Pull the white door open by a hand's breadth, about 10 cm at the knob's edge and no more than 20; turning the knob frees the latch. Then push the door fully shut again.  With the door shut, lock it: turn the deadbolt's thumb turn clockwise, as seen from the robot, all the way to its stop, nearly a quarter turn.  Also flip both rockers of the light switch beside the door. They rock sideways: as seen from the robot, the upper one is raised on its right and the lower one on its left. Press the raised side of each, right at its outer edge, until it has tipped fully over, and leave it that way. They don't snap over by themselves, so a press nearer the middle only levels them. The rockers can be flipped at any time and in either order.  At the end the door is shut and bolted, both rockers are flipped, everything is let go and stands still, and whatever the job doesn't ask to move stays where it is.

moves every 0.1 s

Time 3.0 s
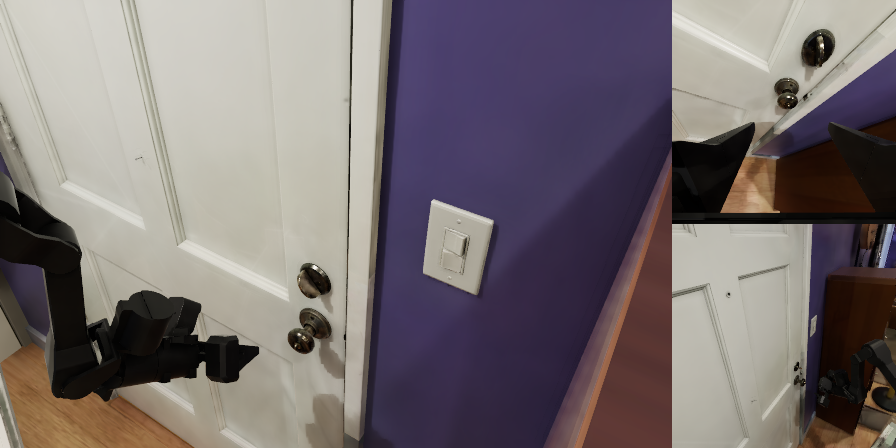C539 R464675390567549556574451454086

R498503498
hold
hold
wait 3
R504503504498500497500
R508506507497500495500
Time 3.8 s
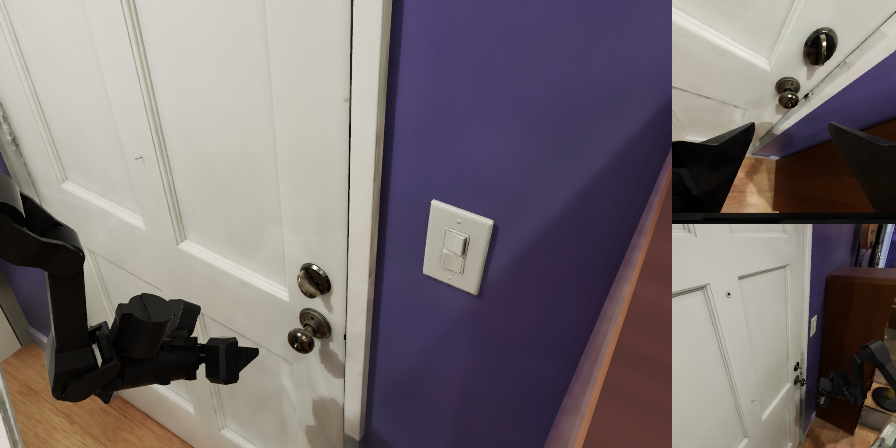C539 R465677390568548555573449455086

R511507509496500494500
R511506509496500494500
R511506509496500493500
R508505505497501495500
R508505506497501496492
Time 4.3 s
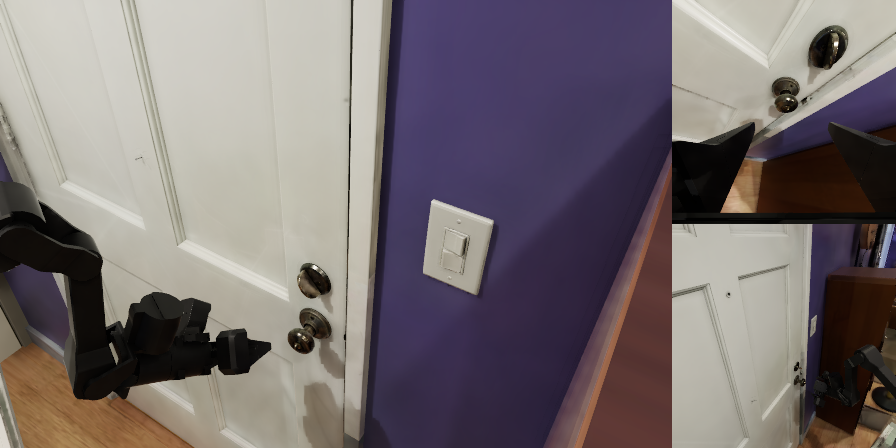C539 R469680394572544553568439458086

R510505508497501495492
R511506508496500494500
R510507508496500494500
R510507508497500494500
R508504507498500495500
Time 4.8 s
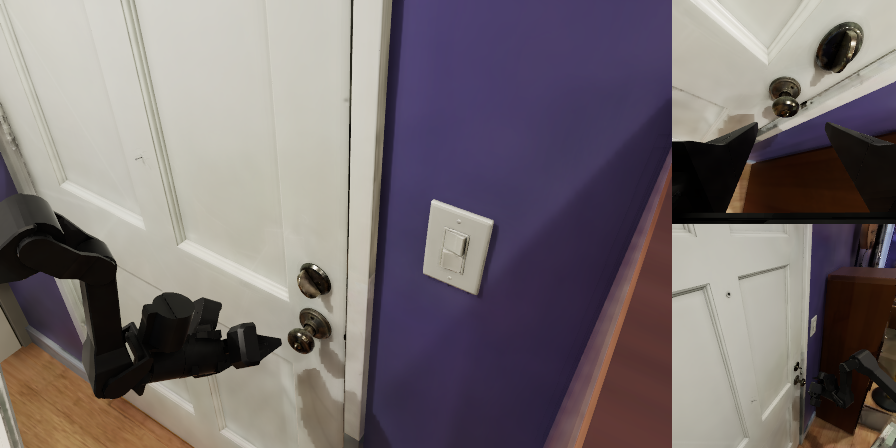C539 R474683398577540551561431462079

R508504507497500496500
R510505507496501495500
R511506509496501494500
R511507508497501494500
R511506508497500494500
